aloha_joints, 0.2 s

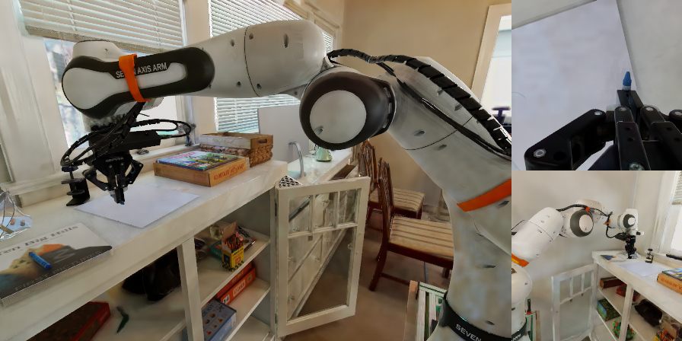R joints 27 44 -12 -53 4 103 26, 741 254 61, 12 -2 -99, 16 99 0, 7. Camera 125 526 294, 56 -78 -29, -82 -57 -2
[0.464, 0.763, -0.208, -0.922, 0.075, 1.789, 0.458, 0.08]

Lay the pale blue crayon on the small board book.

[0.511, 0.750, -0.207, -0.911, 0.067, 1.763, 0.506, 0.01]
